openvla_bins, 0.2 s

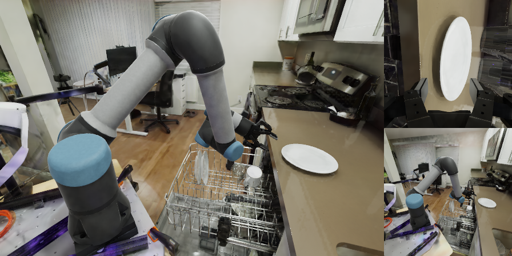R 328 60 749, 86 51 -3, 43 -76 -49, 52. Camera 454, 0 -89 -45

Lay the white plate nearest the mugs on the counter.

123 121 127 128 128 128 255
